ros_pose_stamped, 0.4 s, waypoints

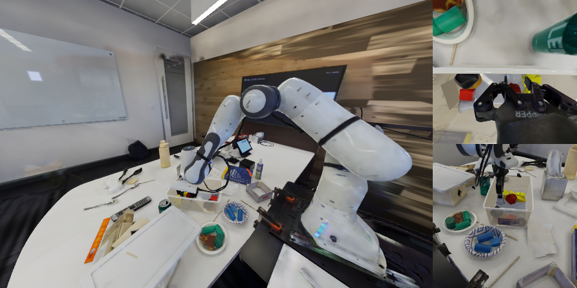R 608 209 59, 5 5 -100, 82 57 7, 52. Camera 81 547 649, 63 -70 -34, -74 -68 3
pose: {position: {x: 0.6080, y: 0.2086, z: 0.0592}, orientation: {x: 0.461, y: 0.886, z: 0.034, w: 0.013}}
gripper: {position: 0.0525}

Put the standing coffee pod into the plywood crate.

pose: {position: {x: 0.6095, y: 0.2080, z: 0.0434}, orientation: {x: 0.463, y: 0.885, z: 0.032, w: 0.017}}
gripper: {position: 0.0529}
